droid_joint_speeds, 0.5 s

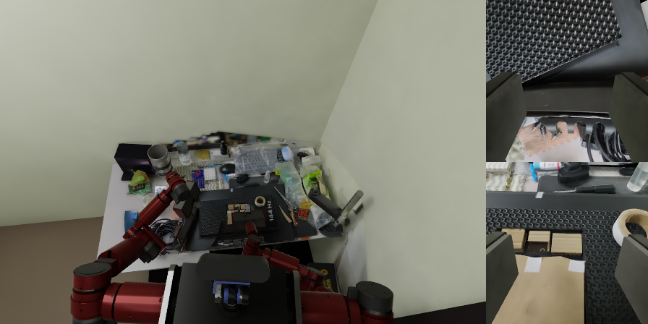R joints 128 -111 17 62 -17 -72 -110, 472 -33 126, 76 13 -63, 17 -99 0, 60. L joints -127 -96 131 -88 -33 111 52, 438 212 158, -6 -20 -98, -97 25 0, 51. Camera -96 -15 1380, 56 1 -83, 5 -100 2

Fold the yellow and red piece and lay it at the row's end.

done
